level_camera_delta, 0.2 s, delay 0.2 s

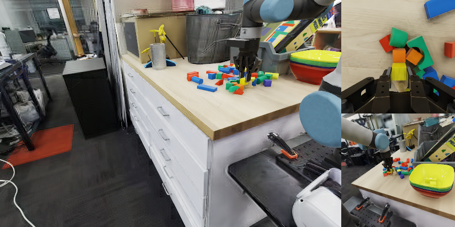R 304 245 749, 0 100 0, -47 0 88, 24. Camera 303, -3 47 88, 100 6 0

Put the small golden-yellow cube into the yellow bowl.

R500446500500500500476
